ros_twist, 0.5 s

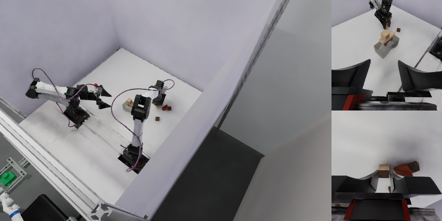R 427 -168 23, 30 9 -95, 29 -96 0, 33. L 180 89 156, 65 -71 -26, -73 -68 1, 90. Camera -210 -711 1301, 42 31 -85, 59 -81 0

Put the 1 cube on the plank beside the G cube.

right_twist: {linear: {x: -0.001, y: 0.001, z: 0.010}, angular: {x: 0.00, y: 0.00, z: 0.02}}
right_gripper: {position: 0.024}
left_twist: {linear: {x: 0.000, y: 0.000, z: 0.000}, angular: {x: 0.00, y: 0.00, z: 0.00}}
left_gripper: {position: 0.091}
